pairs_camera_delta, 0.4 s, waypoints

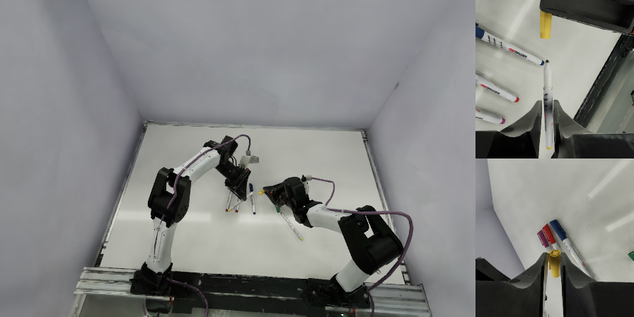R 123 128 1017, -30 -26 92, 35 87 36, 13. L 24 147 975, 66 63 42, 48 9 -88, 9. Camera 978, -1 -57 -82

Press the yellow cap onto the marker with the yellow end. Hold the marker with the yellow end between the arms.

R: position x=-6 y=-25 z=-16 rotation rx=+5.1 ry=-1.6 rz=+2.4 grip=-13 | L: position x=+1 y=-2 z=-4 rotation rx=+0.3 ry=+0.7 rz=+0.0 grip=-9
